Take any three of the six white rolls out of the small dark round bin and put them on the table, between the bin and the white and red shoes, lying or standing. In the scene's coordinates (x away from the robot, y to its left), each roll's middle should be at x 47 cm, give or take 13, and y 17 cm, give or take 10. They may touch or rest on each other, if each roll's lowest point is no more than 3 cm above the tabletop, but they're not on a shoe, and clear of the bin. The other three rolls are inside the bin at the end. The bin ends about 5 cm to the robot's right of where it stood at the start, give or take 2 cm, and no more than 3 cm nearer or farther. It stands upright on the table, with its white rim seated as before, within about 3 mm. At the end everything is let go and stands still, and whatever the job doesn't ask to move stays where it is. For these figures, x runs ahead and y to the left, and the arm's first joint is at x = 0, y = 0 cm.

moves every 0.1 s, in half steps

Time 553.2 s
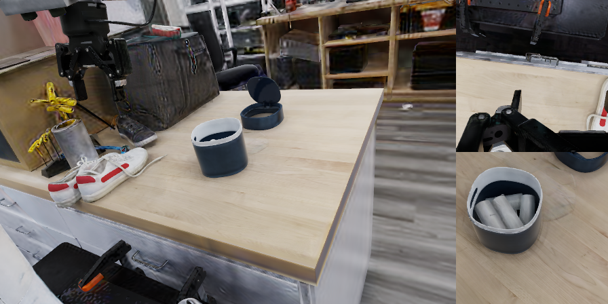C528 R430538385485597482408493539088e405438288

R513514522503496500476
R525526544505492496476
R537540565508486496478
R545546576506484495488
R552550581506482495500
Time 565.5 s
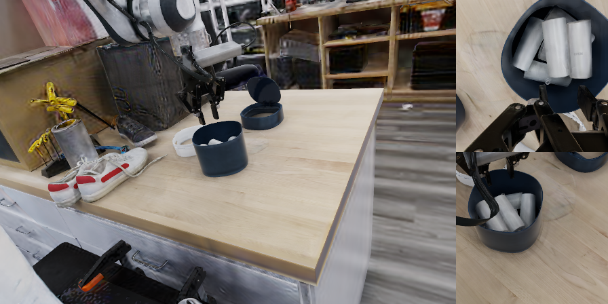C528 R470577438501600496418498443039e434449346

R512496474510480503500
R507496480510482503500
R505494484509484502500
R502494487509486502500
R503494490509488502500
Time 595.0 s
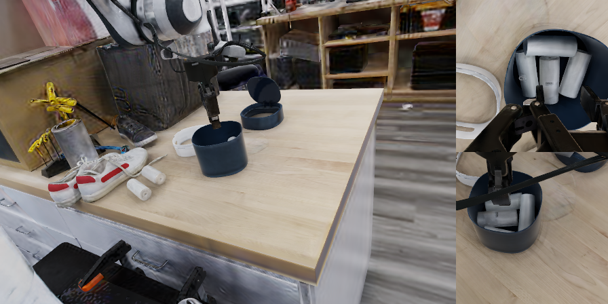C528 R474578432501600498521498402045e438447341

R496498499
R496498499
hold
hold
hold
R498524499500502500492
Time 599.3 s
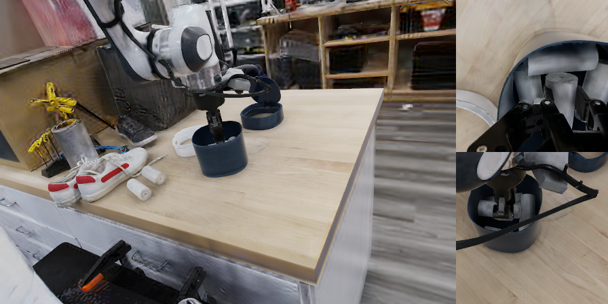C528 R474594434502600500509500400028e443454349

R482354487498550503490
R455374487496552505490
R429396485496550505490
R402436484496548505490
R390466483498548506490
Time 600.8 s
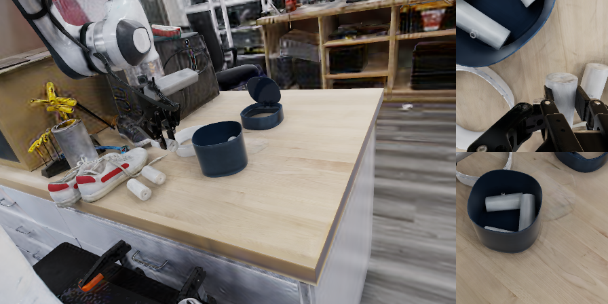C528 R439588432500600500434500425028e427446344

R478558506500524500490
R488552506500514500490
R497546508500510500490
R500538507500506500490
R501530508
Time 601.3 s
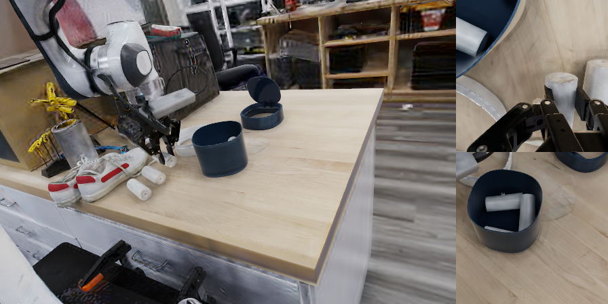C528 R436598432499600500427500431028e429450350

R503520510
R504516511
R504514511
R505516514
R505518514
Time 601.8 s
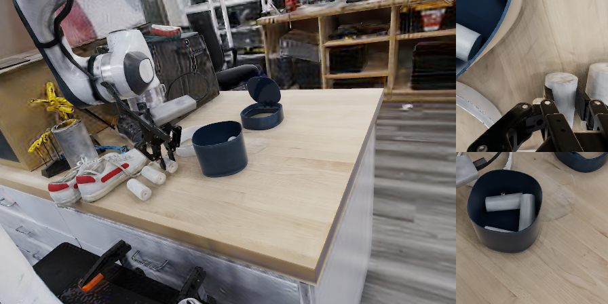C528 R435601431499600500427500432028e429451353

R505514514
R505508514
R506504515
R508500516
R508498516
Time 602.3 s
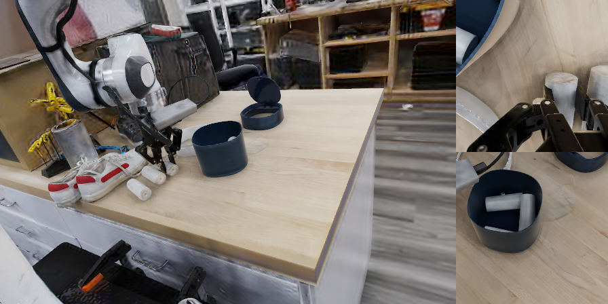C528 R435603431499600500427499432028e430452354

R508498516
R505498514
R504500508
hold
hold
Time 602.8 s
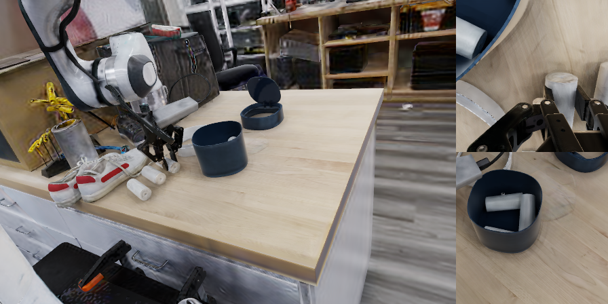C528 R436603434500600501427500432028e430453355

hold
R499498494
R499498494
R500496497
hold
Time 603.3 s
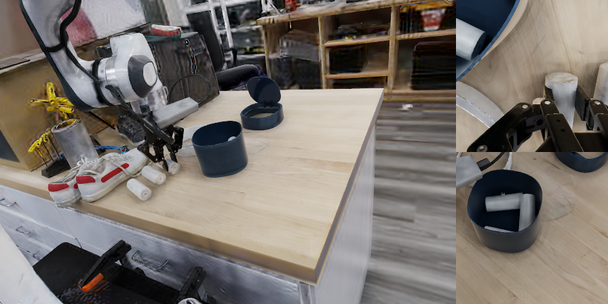C528 R436603433500600500427500432028e430453355

hold
hold
hold
hold
R498498499500502500517
R498498499500502500517
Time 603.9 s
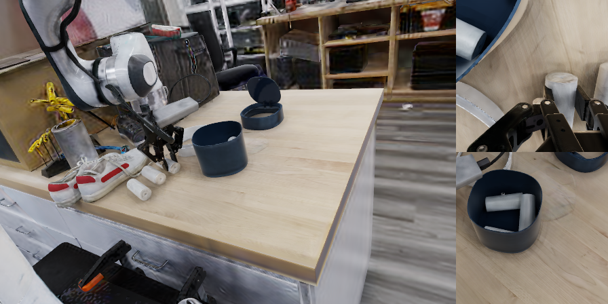C528 R436603433500600500427500432031e430453355

R498498499500500500517
R500496497500500500510
R500472500500502500500
R499448504500504500500
R499432522500520500500
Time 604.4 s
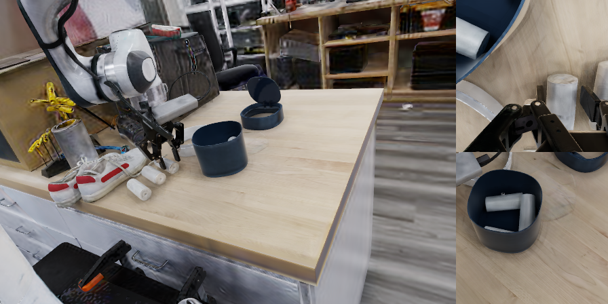C528 R437600434501600499426500433044e429452354

R494424535502536501500
R488436553500546503500
R485450564500550503500
R487476575500554503500
R489494582500554503500
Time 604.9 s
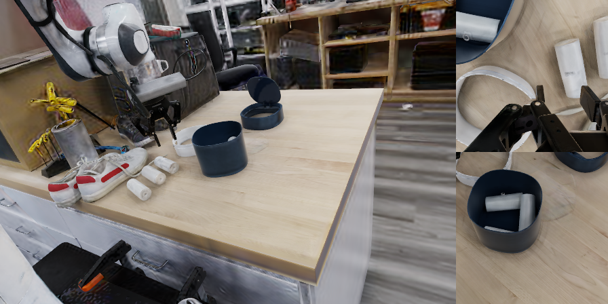C528 R436588444502600500410502457044e426450352

R490512587501554506500
R491524593500554507500
R493530597500556507500
R494532595498552506500
R495530574499540504500
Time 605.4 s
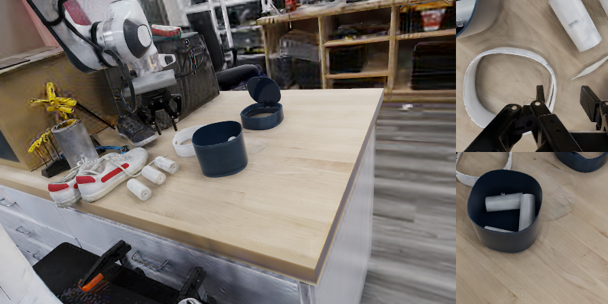C528 R435587458502600500401502489044e425456359

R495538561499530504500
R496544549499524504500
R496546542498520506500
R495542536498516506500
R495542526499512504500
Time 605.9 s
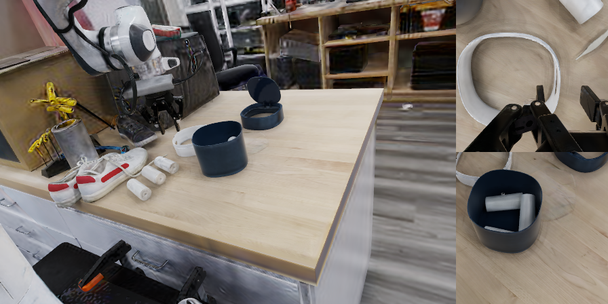C528 R435591466502600500400502502044e425461365

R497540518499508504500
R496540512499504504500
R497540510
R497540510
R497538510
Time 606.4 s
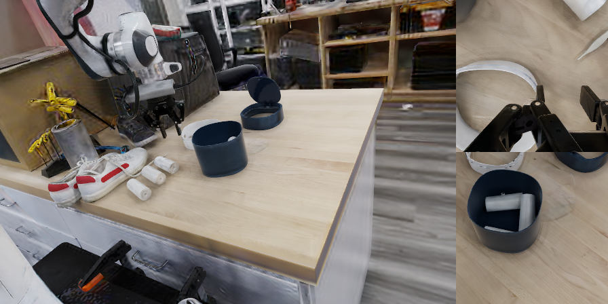C528 R434595466502600499400502503044e425464368

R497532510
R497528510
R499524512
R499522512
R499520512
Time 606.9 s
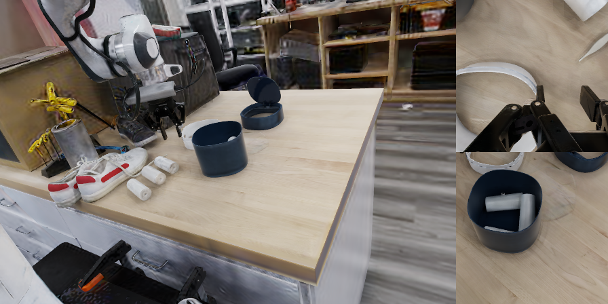C528 R434596466502600498400502503044e425465368

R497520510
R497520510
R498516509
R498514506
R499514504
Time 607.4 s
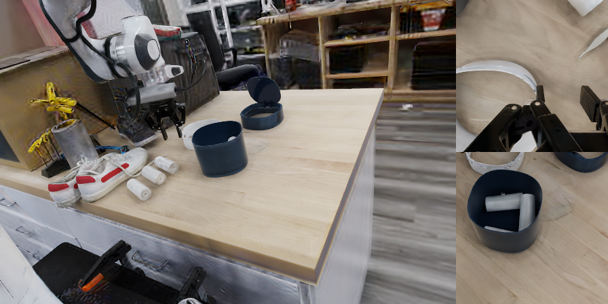C528 R434597467501600499400501505044e425466369

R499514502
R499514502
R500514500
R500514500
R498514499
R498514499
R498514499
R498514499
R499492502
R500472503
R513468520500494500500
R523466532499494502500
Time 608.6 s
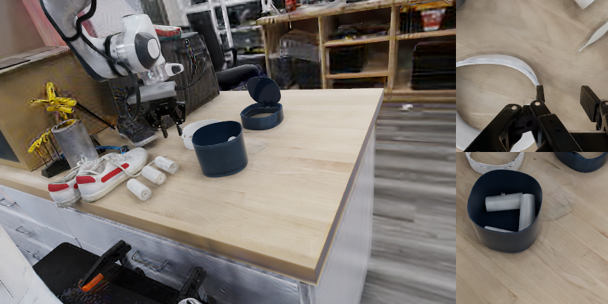C528 R435595470501600501400501505044e425466369

R526470529497494500500
R525486526496494502500
R522500521496494502500
R520508517495494504500
R516506512493494502500
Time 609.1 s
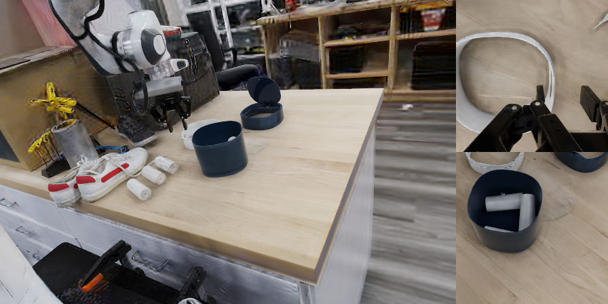C528 R438595476501600502400501504044e426469372

R514504505493496502500
R509504502494496501500
R506504495496496502500
R506504492496496502500
R505504494
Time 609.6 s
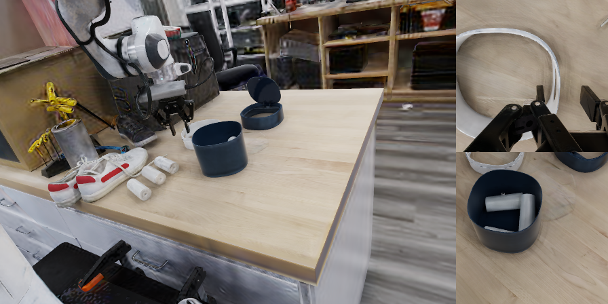C528 R439599476501600501400501503044e426472374

R506498495
R505494496
R507490498
R507488498
R507486498
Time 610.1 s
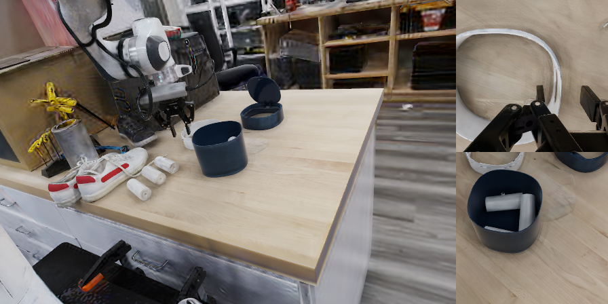C528 R439600477501600501400501503044e427473374

R505488496
R502490494
R499492492
R494494491
R493494492
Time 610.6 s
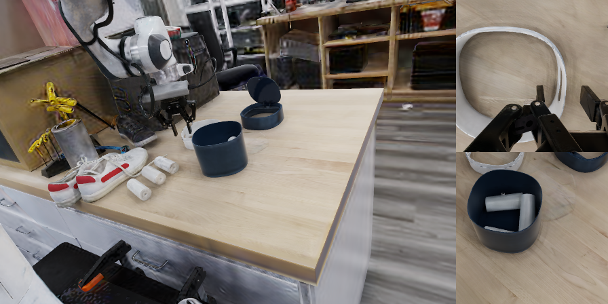C528 R440599477500600500400500502044e427473374

R495494494
R498494496
R500494497
R501498496
hold
